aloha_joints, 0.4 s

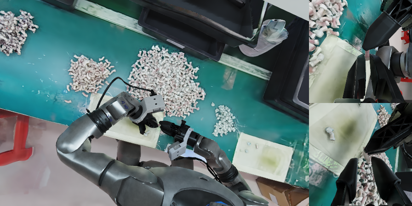R joints -8 -30 45 -29 -49 -7 43, 135 60 62, 13 84 -52, 58 36 73, 20. L joints -17 64 -28 -20 -55 52 -51, 132 83 65, -23 -79 -56, -68 -28 67, 7. Camera 162 241 735, 6 -20 -98, 27 -94 20
[-0.303, 1.116, -0.492, -0.341, -0.954, 0.908, -0.890, 0.08, -0.139, -0.532, 0.791, -0.510, -0.852, -0.128, 0.744, 0.24]

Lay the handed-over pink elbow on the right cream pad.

[-0.303, 1.116, -0.492, -0.341, -0.954, 0.908, -0.890, 0.02, -0.142, -0.530, 0.792, -0.513, -0.852, -0.128, 0.744, 0.23]
